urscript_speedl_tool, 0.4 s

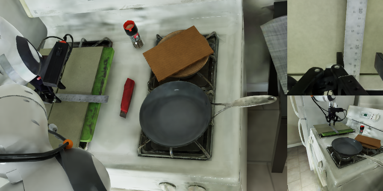R -518 806 522, 0 100 0, -18 1 -98, 46. Camera 901, -24 84 49, 96 28 0

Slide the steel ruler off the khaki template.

speedl(in_tool([0.000, -0.003, 0.028, 0.00, 0.00, 0.00]), a=5)
rq_move(123)
